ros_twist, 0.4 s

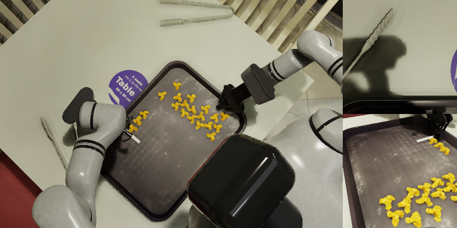R 171 -199 14, 26 62 -74, 92 -38 0, 0. L 346 40 14, 4 -5 -100, 2 -100 5, 8. Camera 142 55 1017, 12 -14 -98, -75 -66 0

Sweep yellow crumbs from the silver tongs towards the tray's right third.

right_twist: {linear: {x: 0.000, y: 0.000, z: 0.000}, angular: {x: 0.01, y: 0.00, z: 0.00}}
right_gripper: {position: 0.000}
left_twist: {linear: {x: -0.004, y: -0.116, z: 0.002}, angular: {x: -0.15, y: -0.01, z: 0.00}}
left_gripper: {position: 0.000}
